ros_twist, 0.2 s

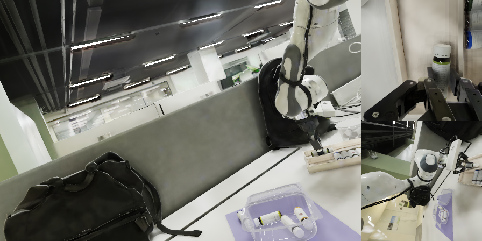R 637 -263 30, 0 -13 -99, -49 86 -12, 22. Camera 51 592 415, 88 -47 -6, -46 -81 -37

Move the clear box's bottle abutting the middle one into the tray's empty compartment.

twist: {linear: {x: -0.002, y: -0.001, z: 0.003}, angular: {x: 0.00, y: 0.00, z: 0.00}}
gripper: {position: 0.000}
